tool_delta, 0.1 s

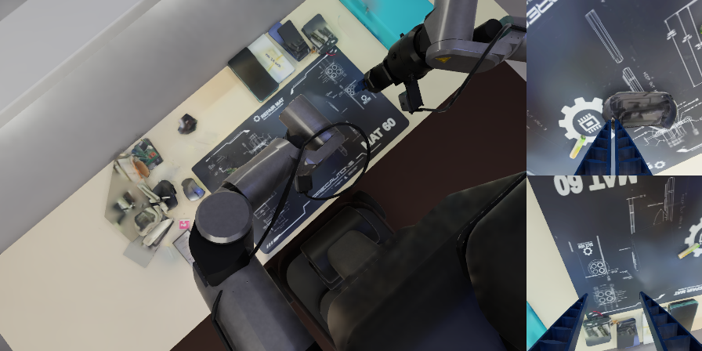R 265 750 321, -17 98 7, -83 -10 -55, 59. L 75 828 150, -4 100 -1, -99 -4 -16, 3. Camera 883, -1 99 10, 100 1 0

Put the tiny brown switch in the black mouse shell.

R491515516503508468499 L499502499499500500497
